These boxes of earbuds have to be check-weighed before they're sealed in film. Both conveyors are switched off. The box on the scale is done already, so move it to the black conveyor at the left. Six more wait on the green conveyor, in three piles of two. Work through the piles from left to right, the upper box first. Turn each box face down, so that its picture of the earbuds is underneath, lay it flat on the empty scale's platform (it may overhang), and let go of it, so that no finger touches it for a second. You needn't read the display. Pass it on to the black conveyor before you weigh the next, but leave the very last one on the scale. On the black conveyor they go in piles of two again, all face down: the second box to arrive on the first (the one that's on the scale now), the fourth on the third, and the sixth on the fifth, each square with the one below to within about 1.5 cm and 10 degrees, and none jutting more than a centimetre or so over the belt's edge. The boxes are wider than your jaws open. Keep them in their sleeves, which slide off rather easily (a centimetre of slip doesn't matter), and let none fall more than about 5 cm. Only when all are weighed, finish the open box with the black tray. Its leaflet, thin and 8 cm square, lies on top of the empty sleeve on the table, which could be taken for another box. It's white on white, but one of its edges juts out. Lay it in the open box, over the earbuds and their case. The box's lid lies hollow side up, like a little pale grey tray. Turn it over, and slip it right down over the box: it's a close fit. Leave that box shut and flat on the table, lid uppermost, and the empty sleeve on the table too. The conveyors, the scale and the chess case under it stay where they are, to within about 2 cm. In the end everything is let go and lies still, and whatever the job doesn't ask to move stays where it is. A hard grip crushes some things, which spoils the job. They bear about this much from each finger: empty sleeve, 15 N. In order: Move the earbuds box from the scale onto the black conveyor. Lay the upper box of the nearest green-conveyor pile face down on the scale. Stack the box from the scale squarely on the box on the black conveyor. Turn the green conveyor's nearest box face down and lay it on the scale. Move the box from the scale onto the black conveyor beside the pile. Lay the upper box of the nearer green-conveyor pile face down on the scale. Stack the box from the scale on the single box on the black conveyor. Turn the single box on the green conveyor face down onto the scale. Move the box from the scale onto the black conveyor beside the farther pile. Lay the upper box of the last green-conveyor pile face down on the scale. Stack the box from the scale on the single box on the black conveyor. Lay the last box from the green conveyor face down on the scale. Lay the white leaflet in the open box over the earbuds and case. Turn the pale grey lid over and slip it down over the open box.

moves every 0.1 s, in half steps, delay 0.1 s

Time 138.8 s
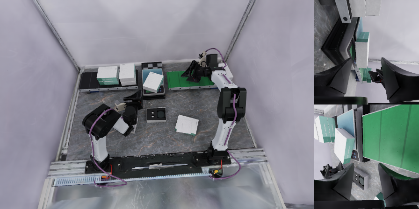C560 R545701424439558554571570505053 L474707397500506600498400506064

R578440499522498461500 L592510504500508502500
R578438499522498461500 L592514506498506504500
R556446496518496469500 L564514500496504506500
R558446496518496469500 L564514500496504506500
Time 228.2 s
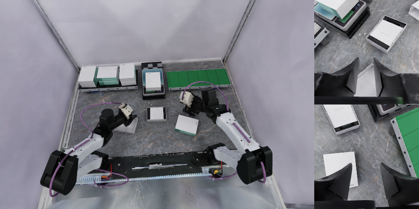C560 R542702368442563552537464585061 L464711363565533569568515429031

R571490520544524465500 L406530490454444505500
R571488520544526465500 L410518494458444503500
R571486520546526465500 L414506501462444502500
R571482520546526465500 L416502503464444502500
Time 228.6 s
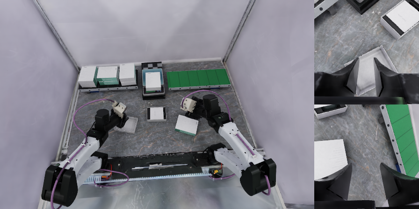C560 R551704368456561566536444575061 L451714362546548575584506445031

R573480521548526465500 L420508503464442502500
R573476521548526465500 L424508501466442502500
R557474520538522474500 L442526500470452502500
R539472520527518484500 L458536501476462500500
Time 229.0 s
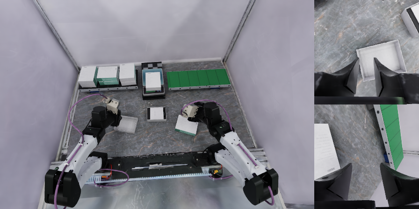C560 R559705367470553579531427561061 L440716361527560576594501466031

R523468521519514491500 L472540502484470501500
R515476519514510495500 L480532507490476499500
R513480515512508499500 L484528507494478500500
R511480515510508499500 L488528507496482500500
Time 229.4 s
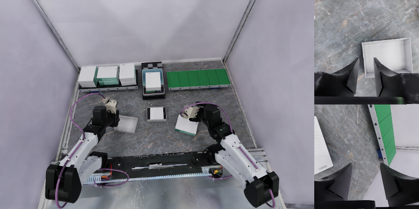C560 R561703368474551582530424557061 L438720361520565573597499474031

R509484513510506501500 L490528507496484500500
R507488508506506500500 L490524507498484500500
R506494504 L490522507498484500500
L492520507498486500500
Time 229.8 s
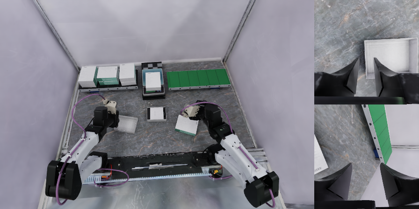C560 R562701370476548585531421553061 L436724361516567572598499479031

L494516508500488500500
L496512508500490500500
L498508508500492500500
L498506508500494500500
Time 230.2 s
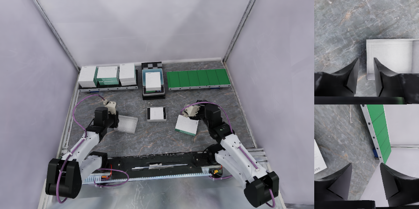C560 R562700370477547585531421552061 L435725361514568572598499482031

L500506506500494500500
L500504506502494500500
L500502506
L500502504
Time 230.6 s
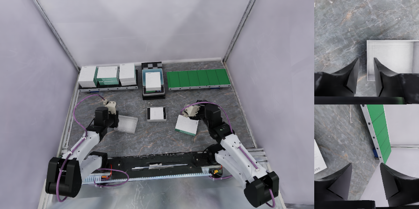C560 R562700370477547585531421552062 L435726361512568572599500484031

hold
hold
hold
hold
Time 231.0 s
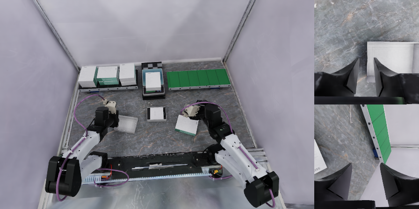C560 R562700370477547585531421552062 L435726362512567573599499485031

hold
R472498494498482500500 L502518498
R444496490498466500500 L502534498
R423492487500452500500 L504548498498504500500
R409486486500444498500 L504546502
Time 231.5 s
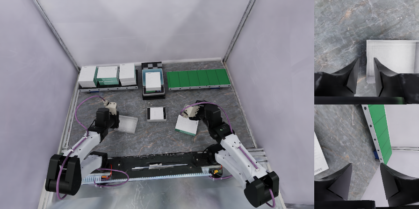C560 R558701369469548582527421556062 L435731360512570571599499485031

R405480488502440498500 L505522512506504498500
R402474490504438498500 L505502516510502499500
R500500500500500500500 L500500500500500500500
R500500500500500500500
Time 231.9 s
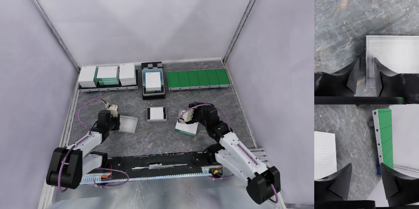C560 R548703367454551572513424563062 L435735360512570571599499485031

R512498503502508500500 L498500496
hold
hold
L500500496
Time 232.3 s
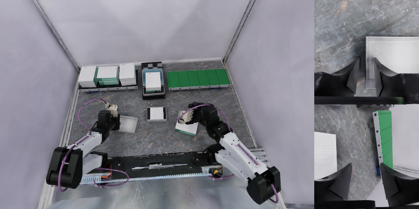C560 R548703367454551573514423562062 L435735360512570571599499484031

L502496500500502498490
L502492504504504498490
L502492504504504498470
L502492504504504498477
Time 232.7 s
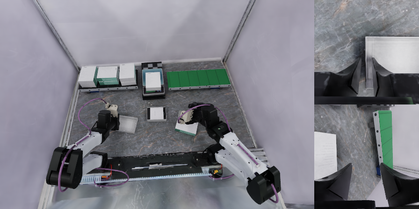C560 R549703367454551573514423563062 L436735360512569571599499484013

L502494504504504498487
L502494504
L504494504
L504494504
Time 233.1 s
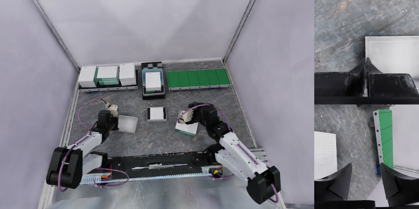C560 R549703367455551573514423563062 L436735360513569571599498484002

L502494504
L502494504
L500494504
L500496504
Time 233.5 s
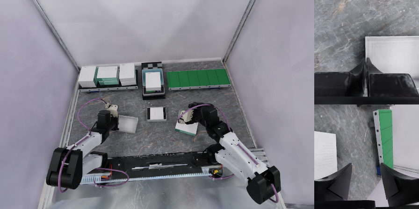C560 R549703367455551573514423563062 L436734360514569571598498483002

R472492496502484502500 L501474492
R444484492502468502500 L501452480
R426478491502454502500 L505426476488500493499
R414470491506444502500 L507412480475502484499
